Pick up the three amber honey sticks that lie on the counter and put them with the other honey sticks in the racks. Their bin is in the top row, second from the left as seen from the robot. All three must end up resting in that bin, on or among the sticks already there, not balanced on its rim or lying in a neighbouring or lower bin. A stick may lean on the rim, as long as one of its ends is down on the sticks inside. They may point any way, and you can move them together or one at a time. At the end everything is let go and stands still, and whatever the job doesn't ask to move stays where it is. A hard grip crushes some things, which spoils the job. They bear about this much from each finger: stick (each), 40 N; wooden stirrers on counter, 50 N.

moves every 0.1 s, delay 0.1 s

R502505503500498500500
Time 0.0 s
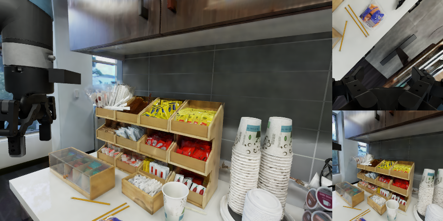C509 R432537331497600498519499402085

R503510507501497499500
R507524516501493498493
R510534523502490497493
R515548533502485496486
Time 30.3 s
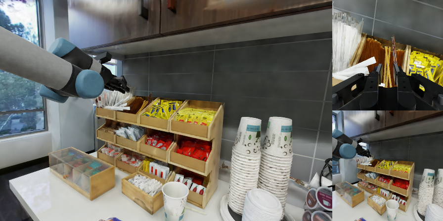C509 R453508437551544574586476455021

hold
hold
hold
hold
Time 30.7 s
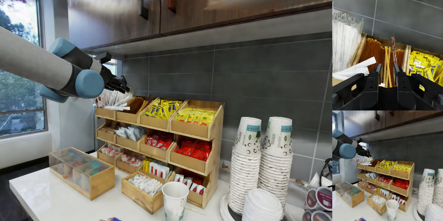C509 R453508437551544574586477455021

hold
hold
hold
hold
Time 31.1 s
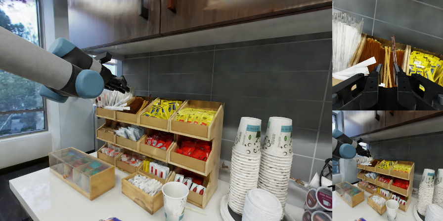C509 R453508437551544574586477455021

done
